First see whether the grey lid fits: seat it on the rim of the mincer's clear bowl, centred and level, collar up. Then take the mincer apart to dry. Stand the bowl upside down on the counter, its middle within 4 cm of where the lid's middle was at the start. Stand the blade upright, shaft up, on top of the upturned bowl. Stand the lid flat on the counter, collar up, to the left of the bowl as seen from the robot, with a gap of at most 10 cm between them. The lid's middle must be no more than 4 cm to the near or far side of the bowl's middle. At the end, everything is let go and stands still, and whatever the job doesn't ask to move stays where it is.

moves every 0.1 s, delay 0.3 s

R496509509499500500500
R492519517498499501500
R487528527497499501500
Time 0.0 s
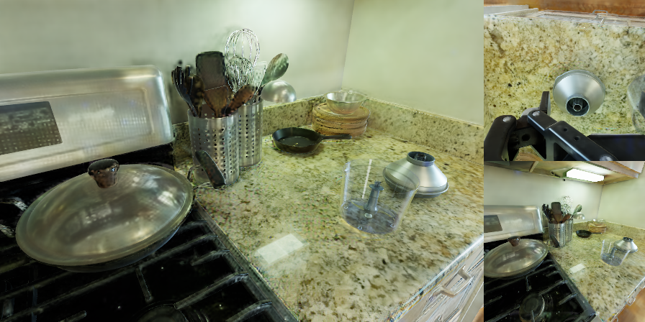C527 R617531364505599513418512443088e645434244

R483534534496499502500
R482533537495499502500
R482533539495498503500
R482533541495498503500
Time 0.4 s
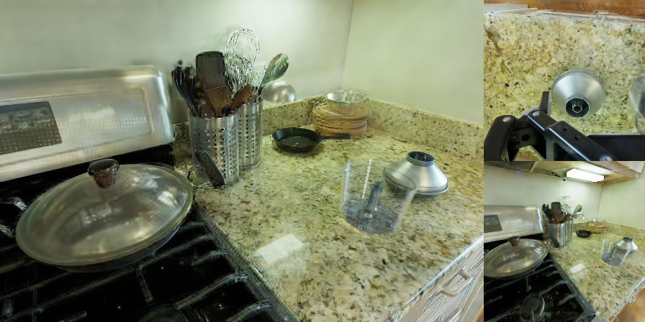C527 R615536367505599512419511443088e644432250

R483532541495498503500
R483532541496498502500
R484530539496498502500
R486526535497498502500
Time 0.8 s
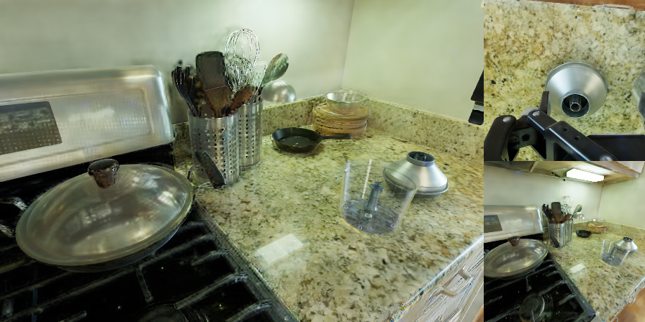C527 R610546375503600507419507441088e638430266

R488522531497498502500
R491514524
R492510521
R493508519
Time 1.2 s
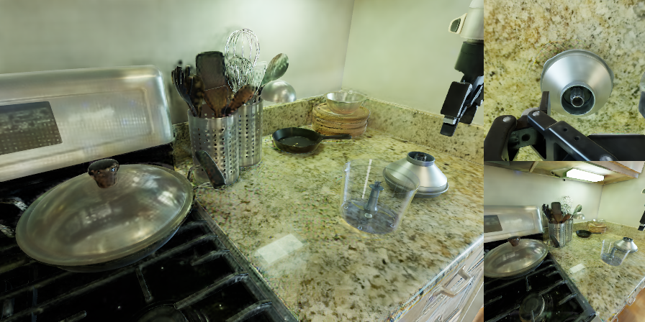C527 R606556383502600503420503440088e631430281

R493506517500499502500
R494506516
R494506515
R494506515500498502500
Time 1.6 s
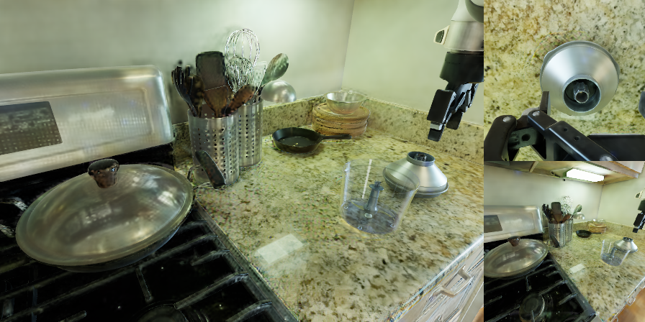C527 R605560387502600501420502440088e627432288

R494506514
R494505513
R495503511
R495501509
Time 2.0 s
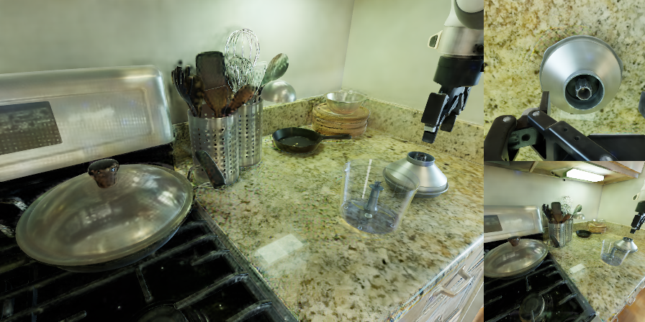C527 R604562389502600500420501439088e626433291

R496499508
R496498507
R497498507
R497498507
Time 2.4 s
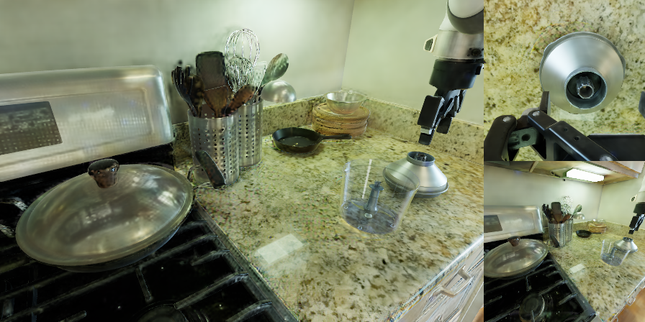C527 R603563391502600499421501439088e625433293

R498498506
R499499504
R499500502
hold
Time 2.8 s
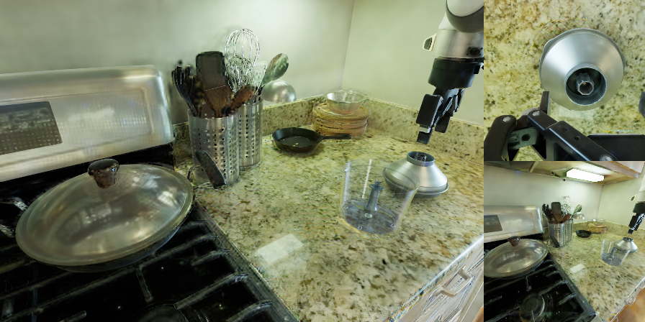C527 R602563392501600500421500439088e624433294

hold
hold
hold
hold
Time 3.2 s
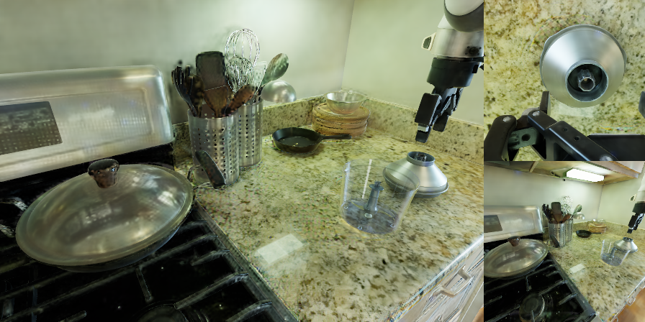C527 R602563392500600500421500438088e624434294

R500509501499500500495
R500517501499500500495
R500517502
R500520502500500500491
R500519502500500500491
R500518501500500500492
R499516501
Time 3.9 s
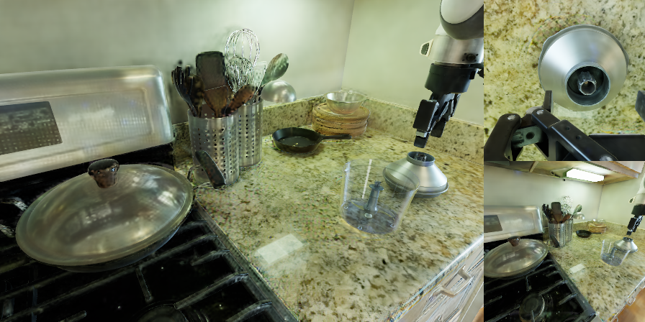C527 R602566393500600500421500438082e623435296

R499512500
R499510500500500500495
R498509500500500500495
R498509499
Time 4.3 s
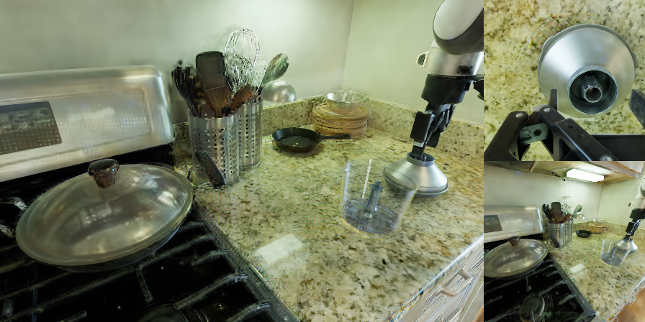C527 R602572393500600500421500439074e621436300

R498510499
R498508499
R498506499
R497503499
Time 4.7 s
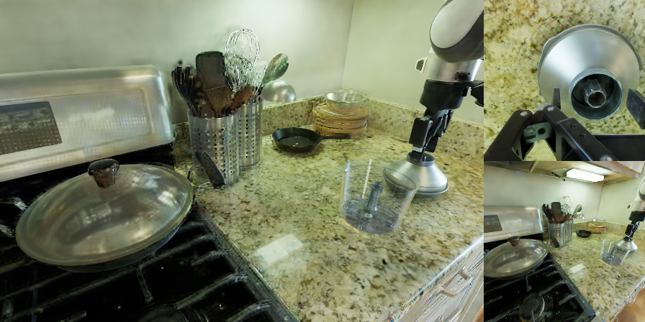C527 R602574393500600500421500439069e620437301

R497501499
R497500499
R497500499
R498500499
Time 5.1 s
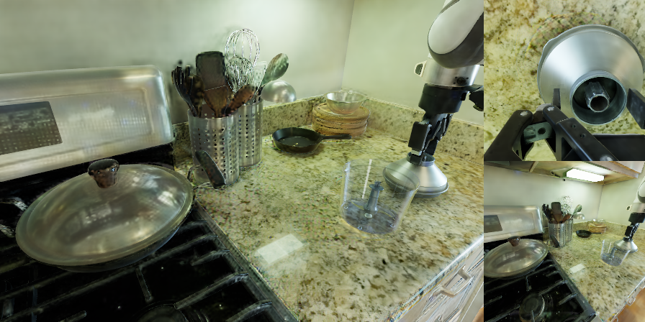C527 R603576394501600500421500439069e620438303

hold
hold
hold
hold
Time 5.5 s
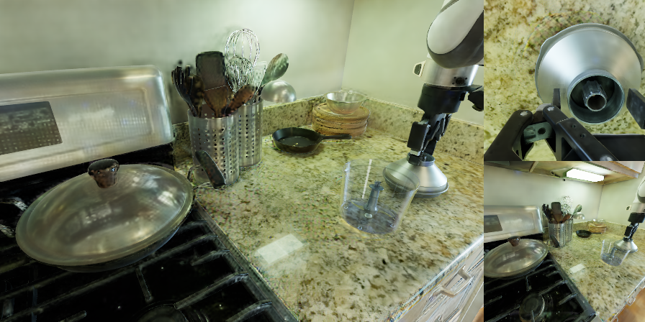C527 R602576393500600500421500439069e620438303

hold
R501500499500500500460
R501500499500500500460
R500500499500500500460
R500500499500500500460
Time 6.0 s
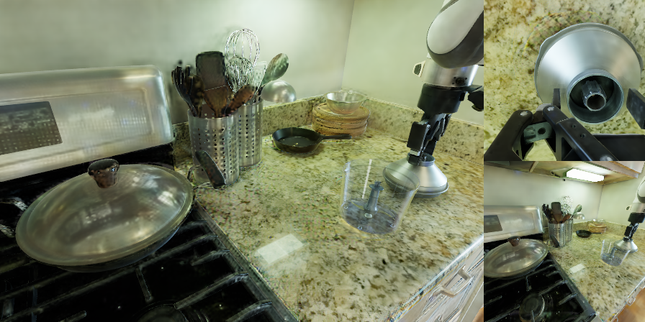C527 R602576393500600500421500439068e620438303

R500500499500500500460
R500500499500500500460
hold
hold
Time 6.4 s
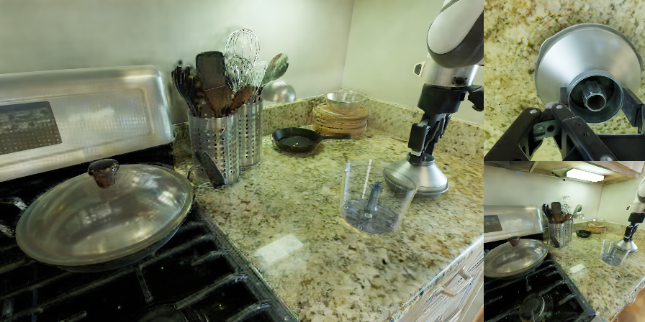C527 R602576393500600500421500439057e620438302

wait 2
R500488499
R500476499
R499457499
R499438498
R496425496
R494420493
R489431490
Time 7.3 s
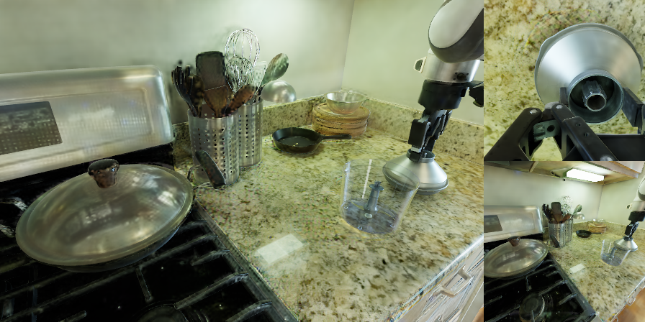C527 R601572394499600500421499439057e621436300

R484445487499502498490
R488466489499502497490
R494481492499502496490
R500490496499502496490
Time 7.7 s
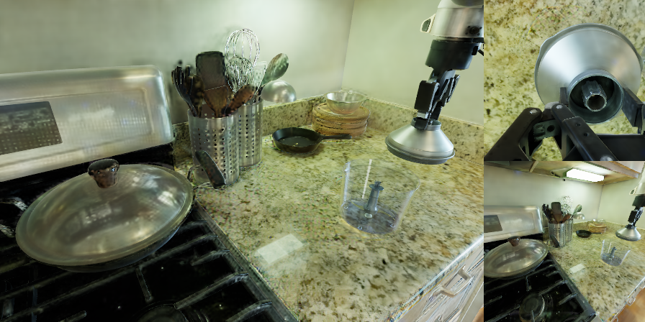C527 R598553393497600501422498437057e626432290

R503494497499502496490
R503494498499503496490
R503494498499503496490
R502493499499502497490
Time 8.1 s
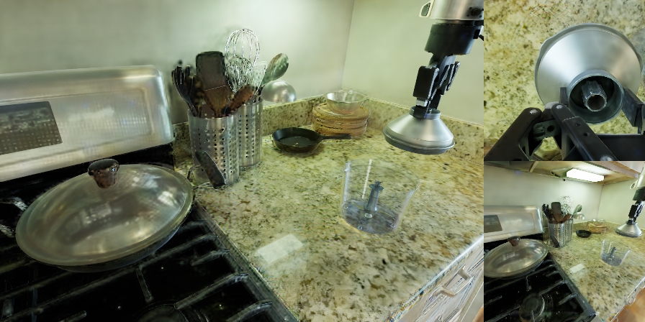C527 R595548391497600501422498437057e627431287

R501493500
R501495500
R502497500
hold
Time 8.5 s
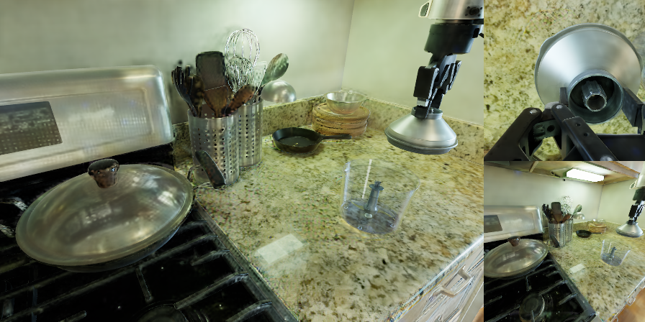C527 R595547391500600500421500438057e627431286

hold
hold
hold
hold
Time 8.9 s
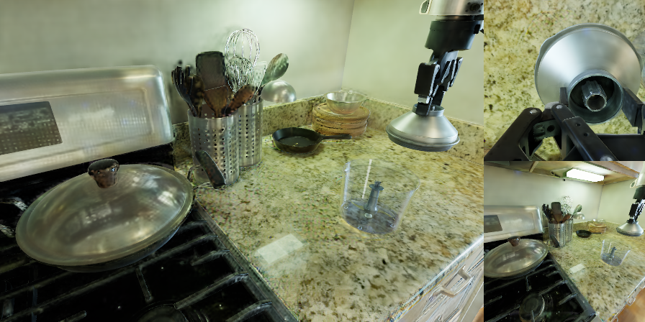C527 R596546391500600500421500439057e627431286

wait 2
R489499491
R478497483
R467494474
R461493468
R461492466
R463492466
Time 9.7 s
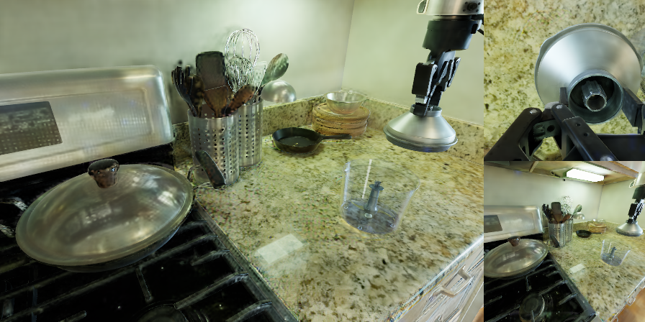C527 R592546389500600499421500439057e627431285

R465492467
R467493468
R467496468
R466498468
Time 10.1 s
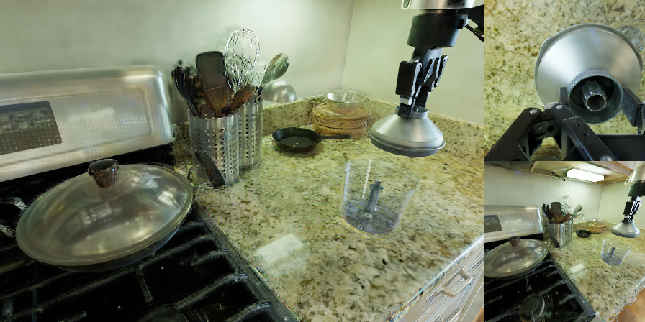C527 R580543380500600499421500438057e627430281

R476500477
R483505482
R488509486
R492515490
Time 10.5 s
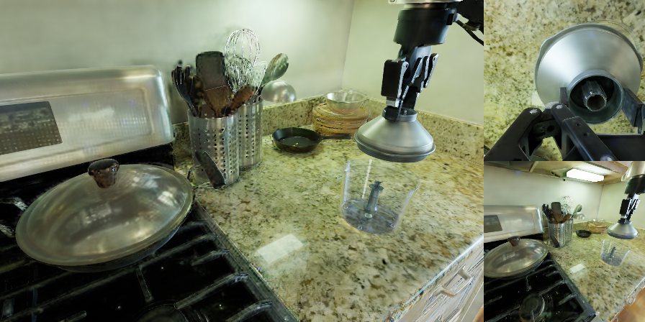C527 R569542371500600500422500438057e628430277

R493519493
R494522498
R495525501
R495526503
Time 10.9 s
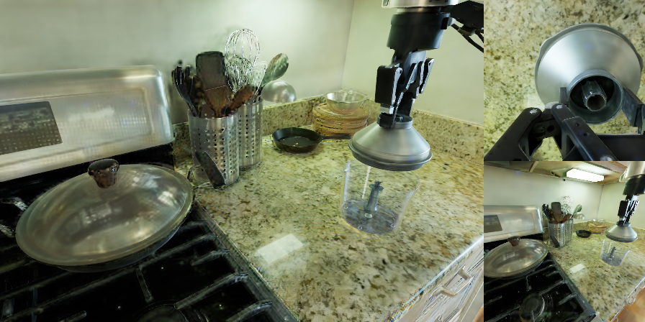C527 R566543366501600499421500438057e627430276

R495526504
R494523504
R494520504
R494517504
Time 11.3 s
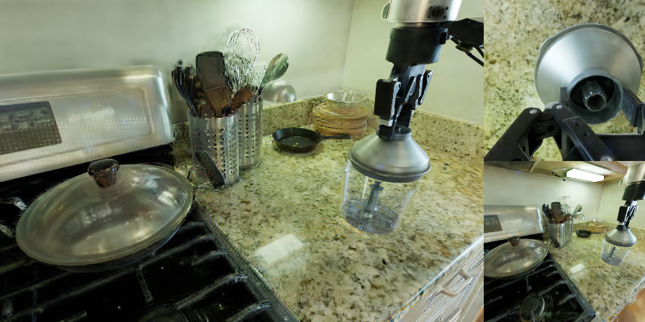C527 R566548365501600499421500438057e626430277

R495516504
R495514504
R495514503
R495516503
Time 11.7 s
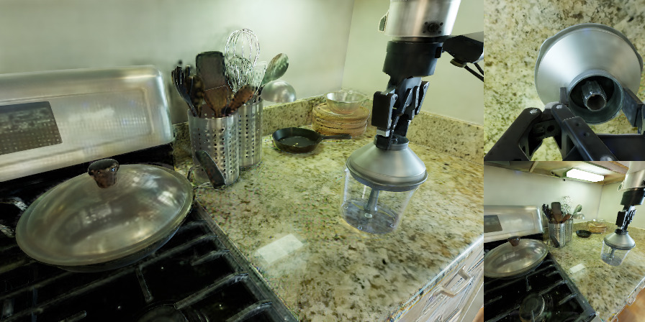C527 R566553365502600499422500438057e625430279

R495515503
R496515502
R496515502
R496513502
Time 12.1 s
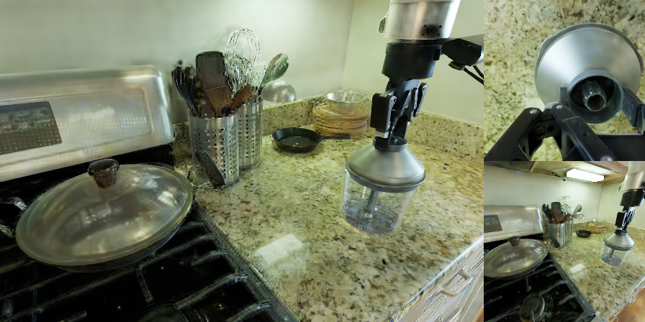C527 R565553366501600499422500438057e625430280

R496510502
R496508503
R496507502
R497504502
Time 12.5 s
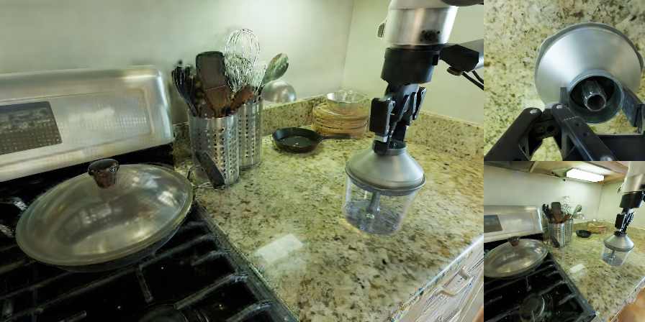C527 R565555366501600499422500438057e624430281

R499504501
R500504500
R501503500
R501503500
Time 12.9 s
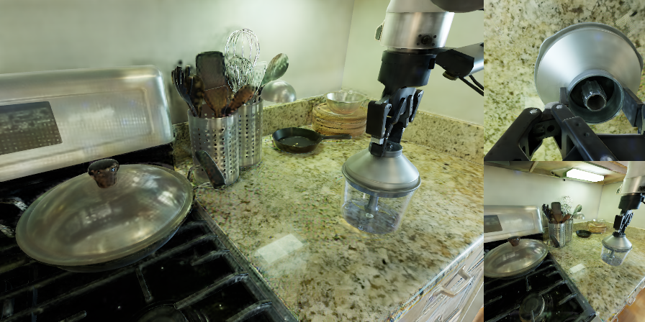C527 R564556366501600500421501438057e623431281

R501502500500501501520
R501500500500500501520
R501500499499500500520
R500499499499500500514
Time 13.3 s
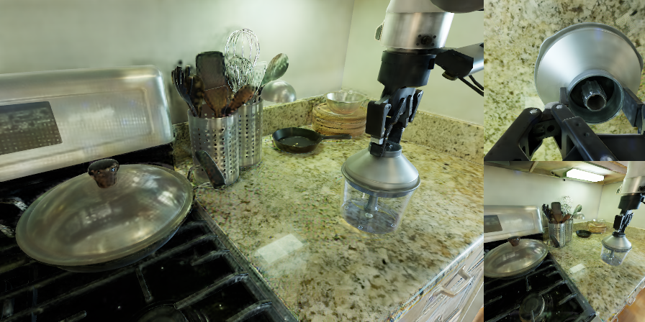C527 R564556366500600500421501439057e623431281

R499497499
R498495499
R498494500
R498494500
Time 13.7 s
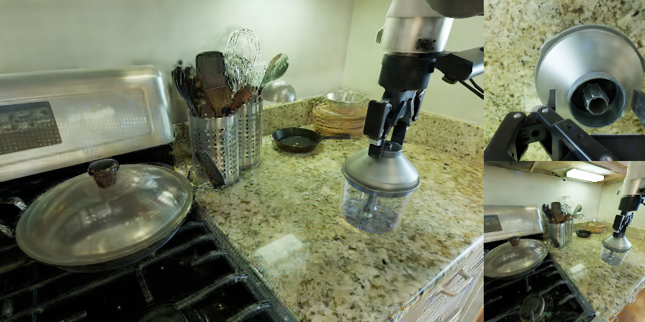C527 R565557366501600500421500439077e623431282

R499494500
R499494500
R500495499
R501497498
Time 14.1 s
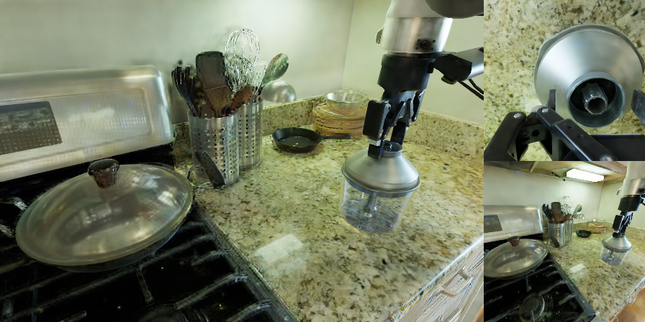C527 R564557366500600500421500439077e623431282

R501498497
R502499497
R502499497
R501500498
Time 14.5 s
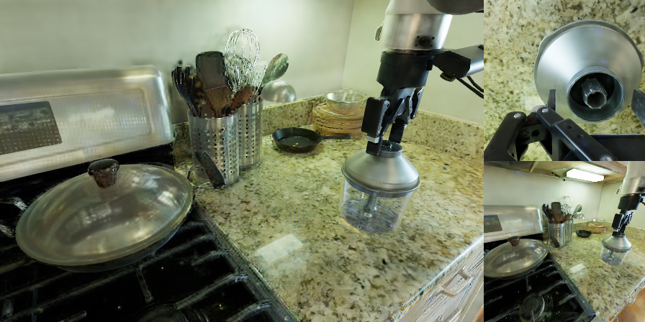C527 R564556367500600500421500439077e623431282

hold
hold
hold
R500500499500499500460
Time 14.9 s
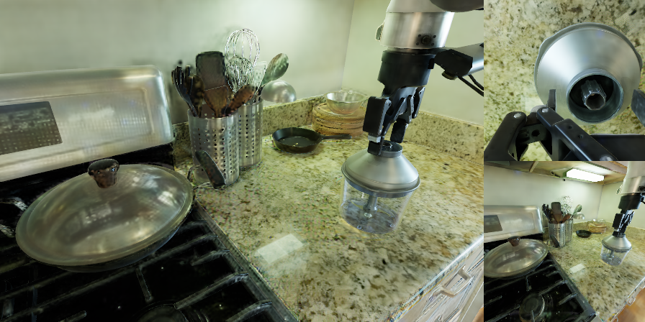C527 R564556366500600500421500439077e623431281

R500500499500499500460
R500500499500499500460
R500500500500500500460
R500500500500500500460
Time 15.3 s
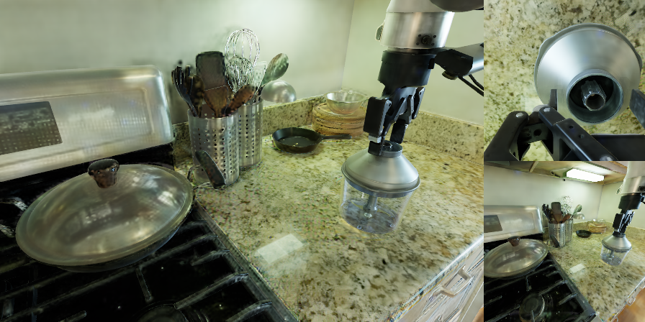C527 R564556366500600500421500439069e623431281

R500500500500500500460
R500500500500500500460
hold
hold
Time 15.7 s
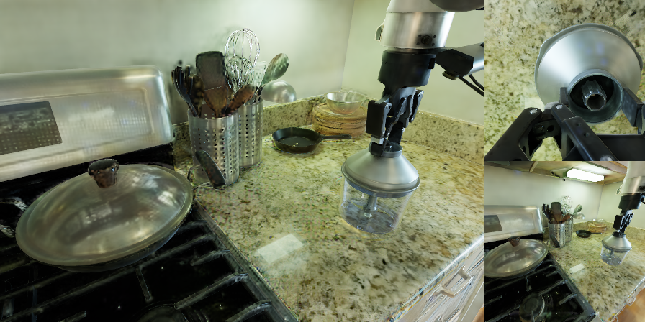C527 R564556366500600500421500439057e623431281

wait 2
R500490499
R499479499
R493470491501495500490
R486464485501491501490
R477471475501487501490
R472480468501484501490
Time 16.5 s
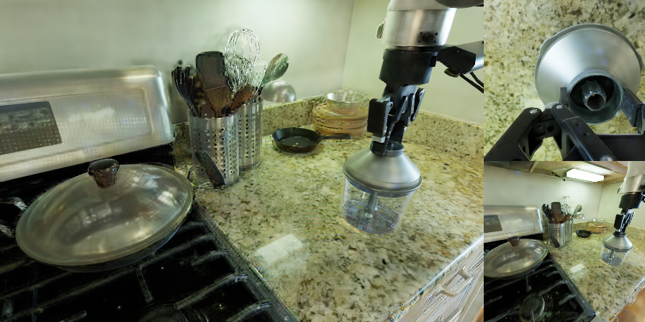C527 R565554365501600499421500438057e624430280

R474490470501485500490
R474496468501483500490
R475499467500482500490
R477499470500484501490
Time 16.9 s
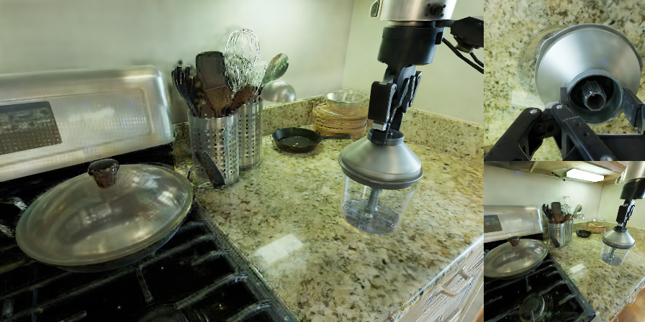C527 R558547358500600499430500428057e627430275

R476498468501484501490
R475498467501483501490
R477498471501485501490
R477505472501487501490
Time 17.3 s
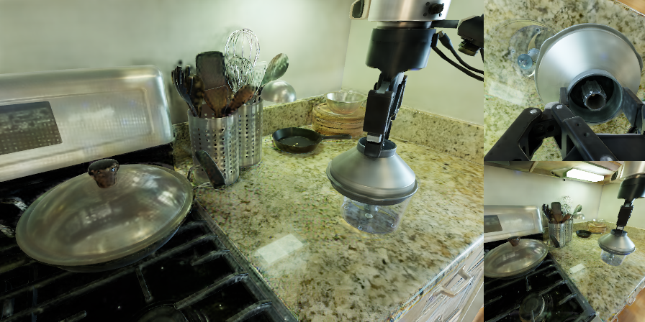C527 R550547348501600499444499417057e627429273

R478512474501489501490
R483526482501493501490
R487538490502496502490
R490541498502498502490
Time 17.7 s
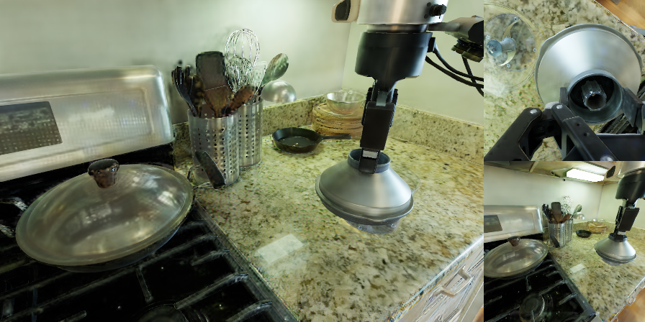C527 R543548337501600499458499409057e627429271

R492545503
R493543505
R492539506
R493533507
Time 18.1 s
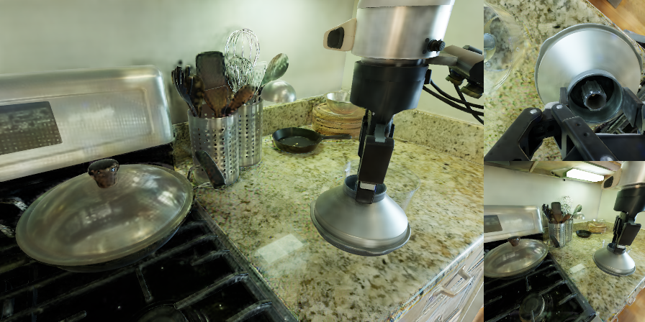C527 R541556332501600499462499407057e624430273

R493527507
R494522507
R494518507
R495515508
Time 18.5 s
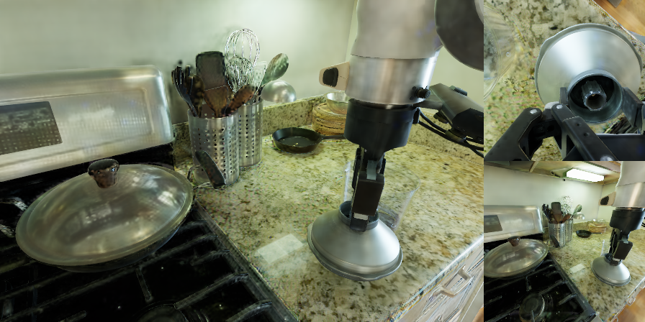C527 R541567332501600498463498407057e618431278

R495513508503500501490
R495512508503500501490
R496513508503500501490
R496511508503500501490
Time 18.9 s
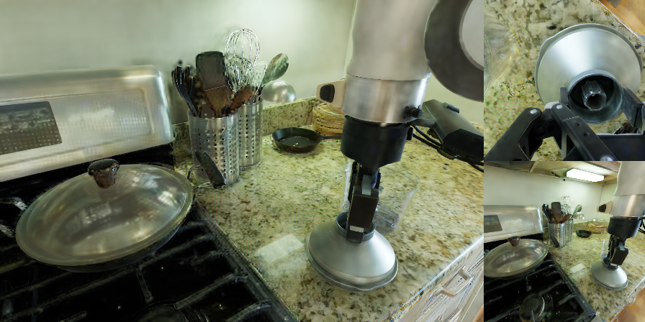C527 R540572331501600497462498407057e615432281

R496510507503500501490
R497509508503500500490
R497507508503500500490
R496505508503500501490
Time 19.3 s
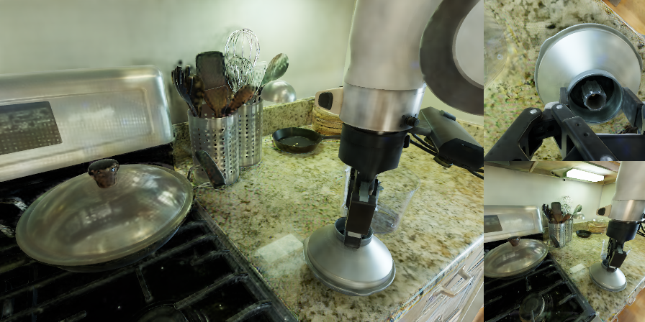C527 R540574331500600497462497407057e614432282

R496504508504500501490
R496504508504500501490
R496504508503501501490
R498504506
